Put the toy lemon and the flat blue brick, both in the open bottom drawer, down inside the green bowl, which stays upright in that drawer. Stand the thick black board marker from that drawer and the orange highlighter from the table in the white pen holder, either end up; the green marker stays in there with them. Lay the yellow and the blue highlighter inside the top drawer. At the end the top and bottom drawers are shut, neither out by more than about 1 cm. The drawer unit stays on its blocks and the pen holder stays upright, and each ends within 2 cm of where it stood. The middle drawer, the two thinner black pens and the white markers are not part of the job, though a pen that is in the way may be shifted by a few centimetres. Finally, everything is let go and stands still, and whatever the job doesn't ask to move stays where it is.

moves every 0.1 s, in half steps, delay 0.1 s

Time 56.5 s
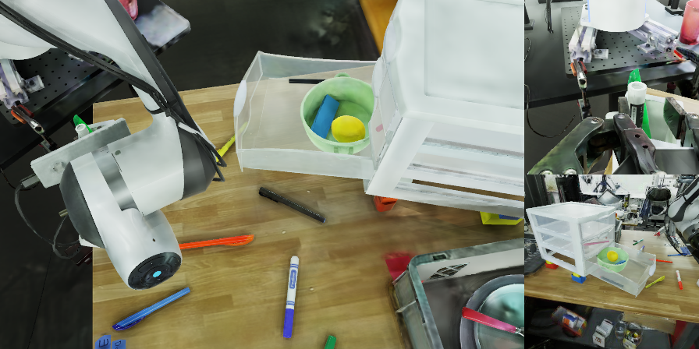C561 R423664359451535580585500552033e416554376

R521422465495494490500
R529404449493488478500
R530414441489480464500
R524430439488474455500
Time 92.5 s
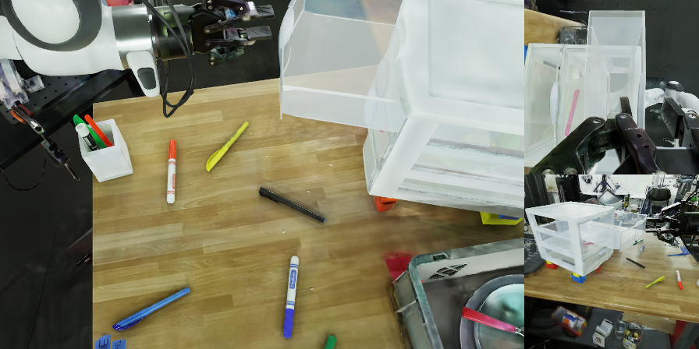C561 R502622384597506524505400501030e390517412

R507502498
R506502496
R504504495
R504504495
R506504496
R506504496
R506504496
R506502496
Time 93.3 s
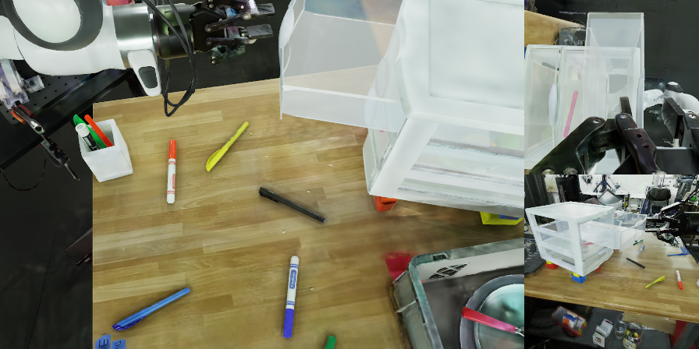C561 R503622384597505524505400501030e390517412

R503502497
hold
hold
hold
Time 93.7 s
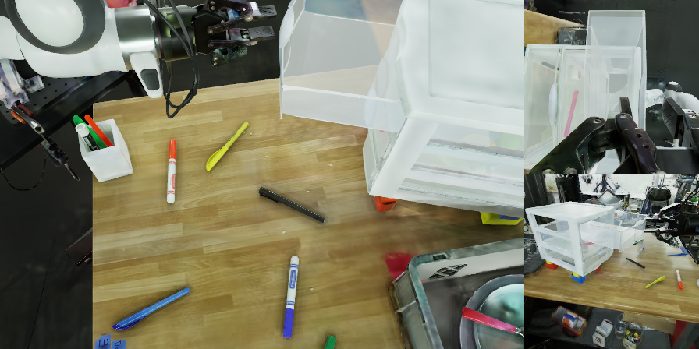C561 R503622384597505524505400501030e390517411

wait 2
R470500506498498499500
R441502511496496501500
R411504517494496500500
R420502516
R434508512484488503506
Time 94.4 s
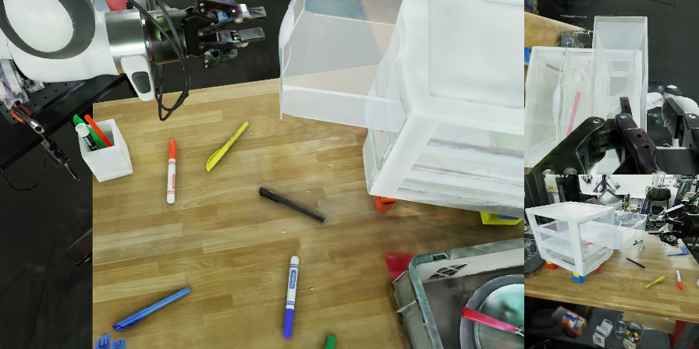C561 R498624384596505526504400502030e389517410

R453516513473476503506
R468524507464468504500
R480528497461464503500
R491536490458464504500
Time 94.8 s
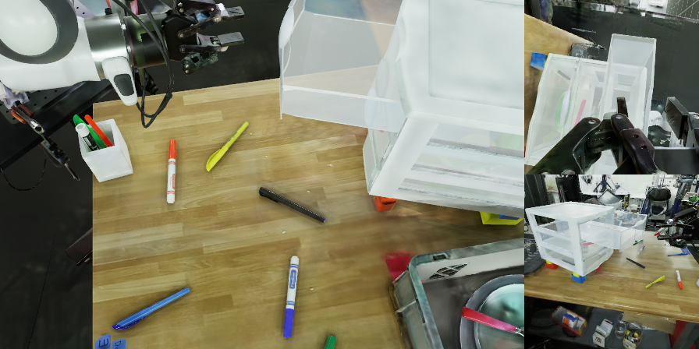C561 R490627386592511538504402518036e387517409

R497546486456462503500
R500552483456462505500
R500556481456462505500
R500556481456462505500
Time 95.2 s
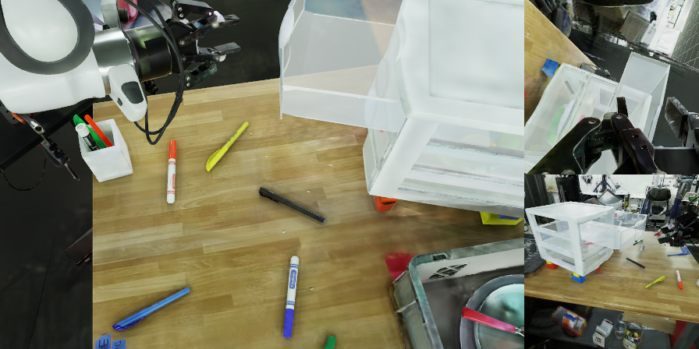C561 R488631385584520550500407536036e389518406

R500554481456462505500
R500554483456462505500
R502552484453462506500
R504552484453462506500
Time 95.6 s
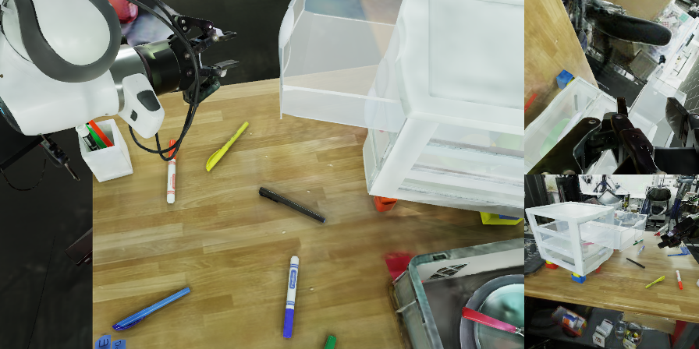C561 R487639383571534561491418556036e391521401

R504550484453462506500
R504548484454462505500
R504548484454462505500
R502548482454462505500
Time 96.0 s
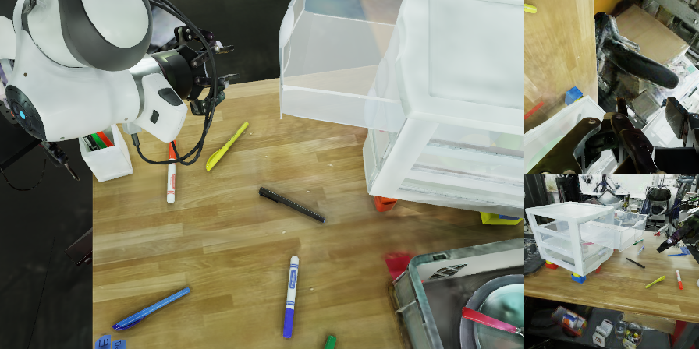C561 R486645382558549565480432570036e394522399

R502548482452462504500
R503548480452462504500
R505546481452462504500
R505544481452462504500
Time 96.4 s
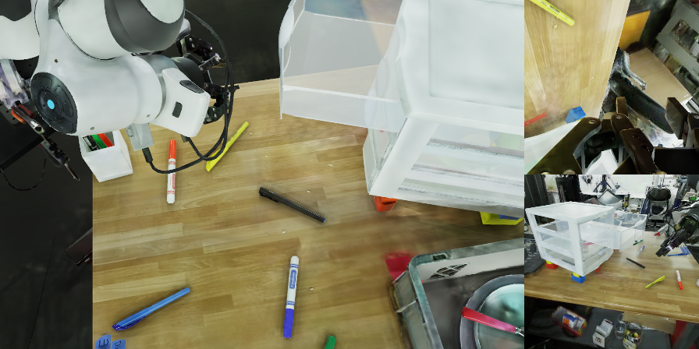C561 R485652381544564562466447578036e396523399

R505544481453462502500
R505542481453462502500
R505542481454462503500
R505540481453462502500
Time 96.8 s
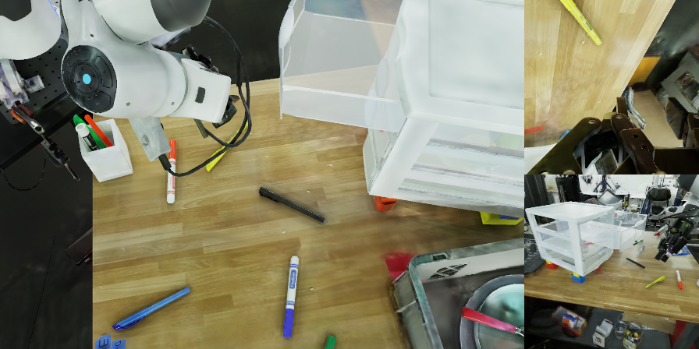C561 R484659379531578554451464579036e399524400

R507540479453462502500
R507540481453462500500
R504540482453462500500
R499536485455464501500
